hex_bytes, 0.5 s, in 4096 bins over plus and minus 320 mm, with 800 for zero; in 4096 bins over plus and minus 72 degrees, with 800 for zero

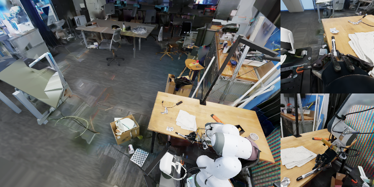R 468 1268 598, -71 60 38, 47 0 88, 20. Camera 1286, 0 72 69, 100 0 0

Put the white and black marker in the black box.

88180479B8067FF806FFF
